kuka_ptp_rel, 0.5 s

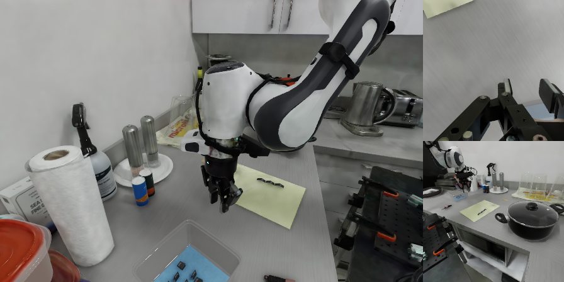R joints 13 30 20 -118 -21 146 -27, 490 328 101, 2 -1 -100, -97 25 -2, 38. Camera 259 645 495, 56 -69 -47, -77 -63 1

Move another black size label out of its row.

PTP_REL {A1 -2.42, A2 -3.58, A3 -3.59, A4 -6.73, A5 2.65, A6 4.18, A7 6.66}
GRIP(37.7)
